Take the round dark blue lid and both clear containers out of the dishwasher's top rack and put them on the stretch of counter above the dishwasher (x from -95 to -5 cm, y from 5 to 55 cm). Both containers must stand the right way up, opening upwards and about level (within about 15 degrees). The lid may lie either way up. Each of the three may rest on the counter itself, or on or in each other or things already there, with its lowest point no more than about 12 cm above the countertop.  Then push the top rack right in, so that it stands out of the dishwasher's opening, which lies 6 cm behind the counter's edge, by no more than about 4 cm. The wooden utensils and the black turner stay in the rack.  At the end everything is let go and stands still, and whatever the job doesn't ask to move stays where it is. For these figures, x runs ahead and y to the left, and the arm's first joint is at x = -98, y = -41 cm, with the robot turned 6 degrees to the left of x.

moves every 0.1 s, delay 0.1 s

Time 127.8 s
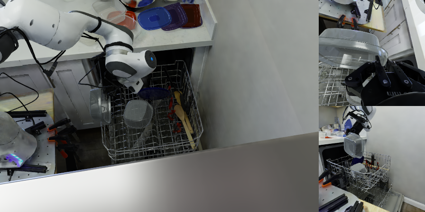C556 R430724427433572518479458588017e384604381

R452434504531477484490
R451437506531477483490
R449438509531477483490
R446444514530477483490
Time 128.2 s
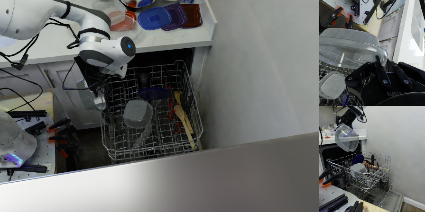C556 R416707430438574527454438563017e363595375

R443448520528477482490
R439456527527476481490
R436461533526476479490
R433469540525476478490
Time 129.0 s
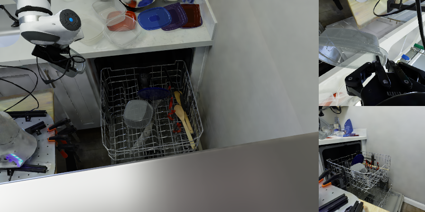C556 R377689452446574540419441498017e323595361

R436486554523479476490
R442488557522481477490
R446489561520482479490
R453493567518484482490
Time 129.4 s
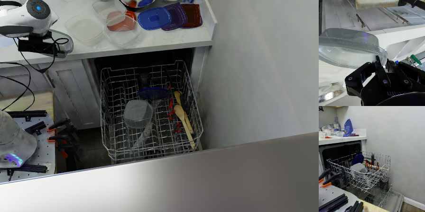C556 R357688468453575546412463471017e314600352

R458496572516485485490
R465499580513487488490
R469502588511488491490
R473505596509489493490
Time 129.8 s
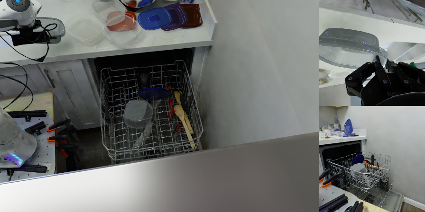C556 R344690484460576551412482457017e317599354

R474507602508489495490
R475508607507490497490
R476509609507491498490
R478511611507491498490
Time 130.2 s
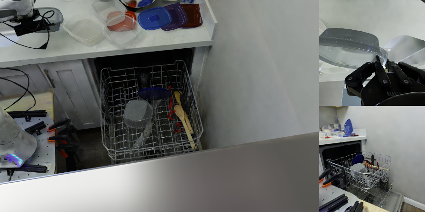C556 R336695506463577552414493450017e330594372

R479512613508492499490
R481512603507494501490
R482514593507495502490
R487515572506497503490
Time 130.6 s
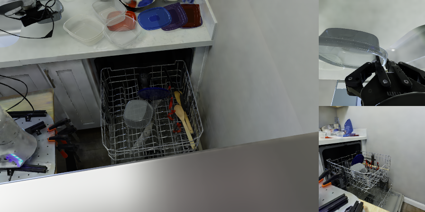C556 R330702529463577552418500443017e350598395

R492515555505499503490
R497515538504500502490
R501515528503500502490
R502511522503500501490
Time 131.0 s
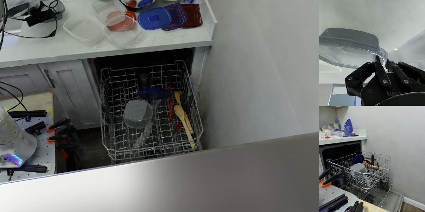C556 R327711540461575553419499441017e359605409

R503507521504499500490
R502506518503499501490
R501507516
R501507515
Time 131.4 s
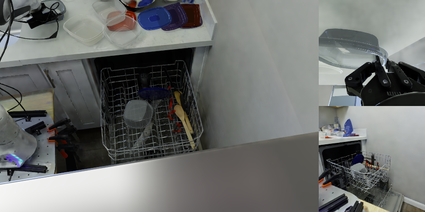C556 R327713541462575555419502442017e361607411

R501506514
R500506513
R500505513500499503490
R500505512500499503490
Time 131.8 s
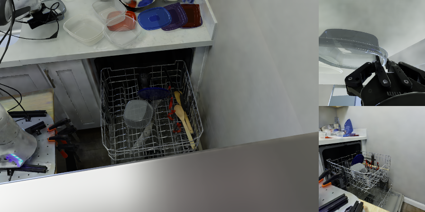C556 R328714542463575555419503442017e361608412

R500505512500499503490
R500505512500499503490
R500505512500499503490
R500505512500499503490
R500505512500499503490
R500505512500499503532
R500504512500499503532
R500504512500499503531
R502499513501499502520
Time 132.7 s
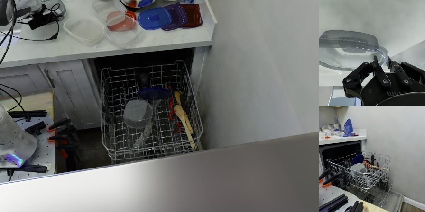C556 R327716541462575554419501442033e362609413

R503493514502499501510
R503491512
R502492507
R500495502
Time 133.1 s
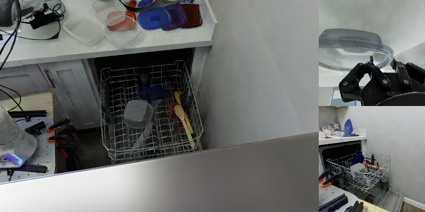C556 R328716545461574555419501442049e363610415

hold
R499500497
R500501497
R500501497
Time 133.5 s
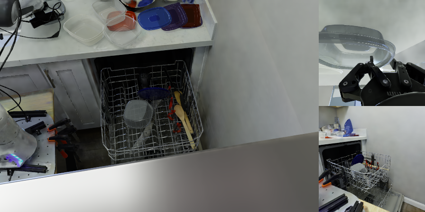C556 R327715546460573555419501441049e364611415

R501500498
R500500498
R500500498
R500500498
R500500498
R500500498
R500500498
R500500498
R500500498
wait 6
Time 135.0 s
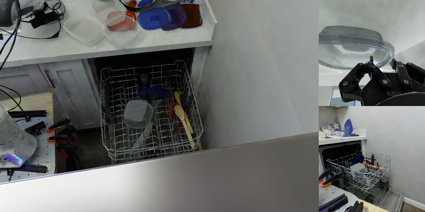C556 R328715545460574555419501441049e363610415

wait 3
R501495498
R502489496
R506476491
R509464486
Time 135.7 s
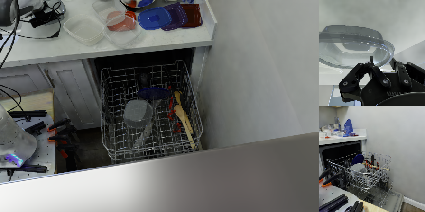C556 R328714545461574555420502440049e363609413

R515458478498504503500
R518457472497507506500
R524461461494513511500
R528465453492517514500
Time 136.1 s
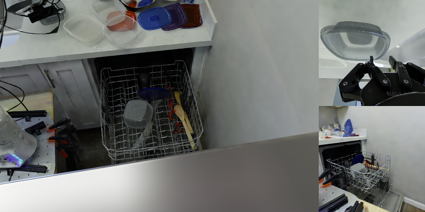C556 R332703541461573555418499443049e359603405

R535470443489523519500
R540472437486528522500
R541475434485531523500
R541477434485532523500
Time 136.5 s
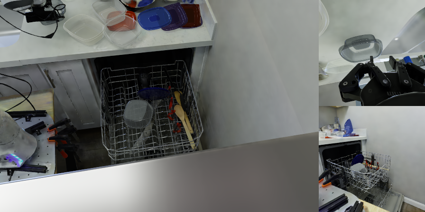C556 R343694527458572556410476464049e349596390

R539479436486532523500
R538481438486531523500
R537484441486531524500
R537487445486531525500
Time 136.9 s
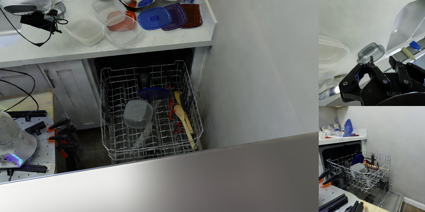C556 R356688509459571558412452497049e334594376

R538492450486531525500
R538497454486530526500
R539503458486529526506
R540507461485528527506
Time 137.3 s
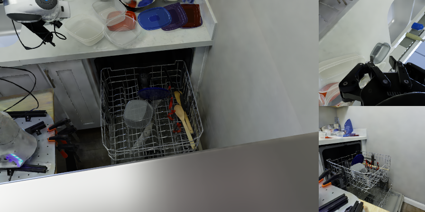C556 R369685494460569561432433530049e326594369

R541512464484527527509
R542515466484527528500
R542517468484526528506
R543518469484526528500
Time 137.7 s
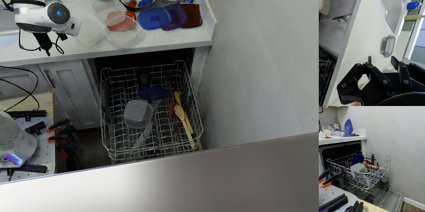C556 R381687482459566563464425556058e326594368

R544519471484526529507
R545519472484526529500
R545520472485526530505
R546520473485526530500
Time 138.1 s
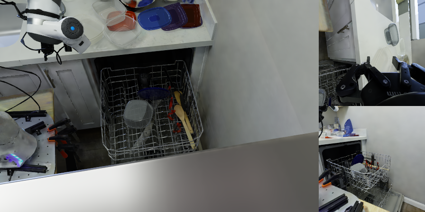C556 R394690471459564565502430571065e331594370

R547519473485525530506
R549518474485525530500
R550516475485525530506
R551516475485526530500
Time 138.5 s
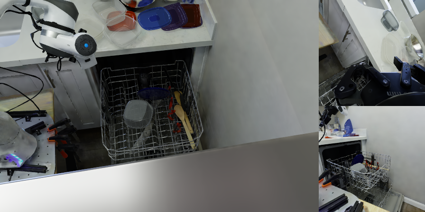C556 R406695460459562567541447574072e338593372

R551517475486526531505
R552518474486525531500
R552518474486525531506
R553519474486525531500
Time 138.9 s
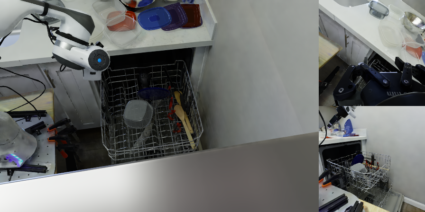C556 R418698451461561569572473564078e348593373

R553520474486525531506
R553522474486525531500
R554529475486525531505
R554535476487525531500
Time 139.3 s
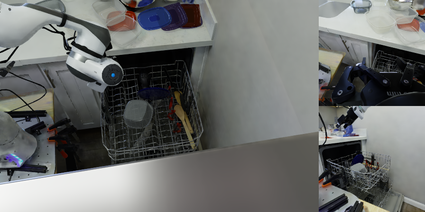C556 R432703441463560571590505543085e359594373

R555545478487524531500
R556554480488523532500
R557566482488523532500
R559575484488523532500
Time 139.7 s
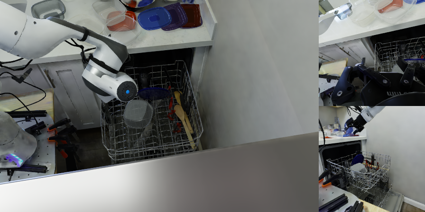C556 R445712433465559573592536515088e374598372

R561586485488523532500
R564594486488523533500
R563601488488523532500
R562606489489522531500
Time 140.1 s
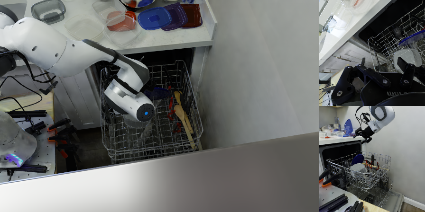C556 R459731427465557574577563488088e394610372

R555605493491519526500
R548602497493516522500
R537598503496511515500
R529595508498508510500
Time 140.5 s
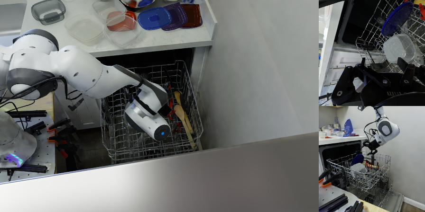C556 R471757422464556574555577468088e413630371

R522591511500505505500
R517588513501504503500
R514574514501503501500
R512560515502503500500
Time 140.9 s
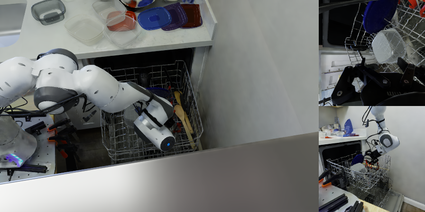C556 R475778421463556574549580464088e422648372

R511544514502503500500
R510533513502503499500
R509524511502503499500
R507520511502503500500
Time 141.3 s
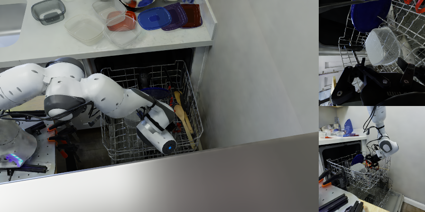C556 R476787422462556573549580464088e424657372

R505518511502503500500
R503518510502503500500
R501518510502503501500
R501519510502503501500
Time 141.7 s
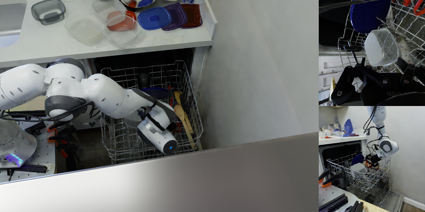C556 R477788423463557573549579464088e424658372

R501518509502504501500
R502513506502503500500
R502507502
R503500499
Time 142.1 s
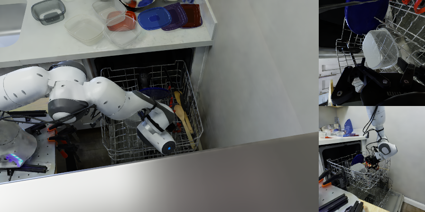C556 R477793425464556575548580464088e425661373

R503496498
R501495498
R499496500
R497497501
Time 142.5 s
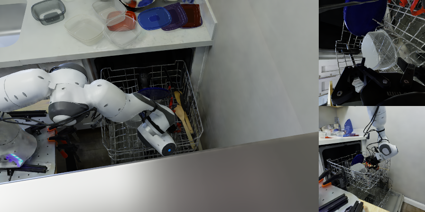C556 R478793425465555576547580464088e425663371

R496497501
R496497500
R496498499
R496498499
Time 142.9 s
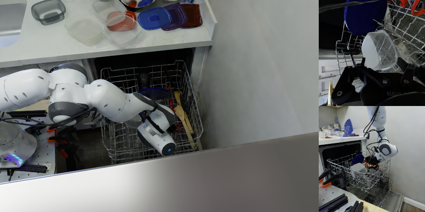C556 R478793425465555576547580464088e425663371

R496498499
R496498499
R497498499
R497498499
R498499499
hold
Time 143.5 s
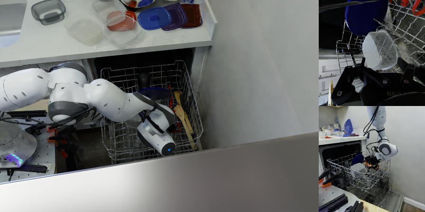C556 R478792425465555576547580464088e425662371

hold
hold
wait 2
R500504499
R500507500
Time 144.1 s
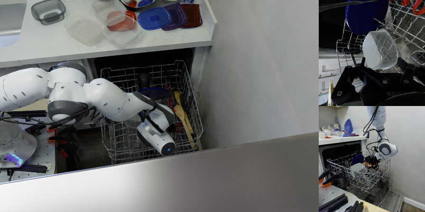C556 R477792425465555576548580464088e425661372

R500513500499499501500
R500519500
R501525501499499502500
R502530501
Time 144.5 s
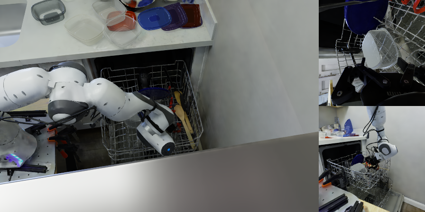C556 R476793425464555575548580464088e425662372

R504530503
R504529504499499502500
R503526507
R503523509
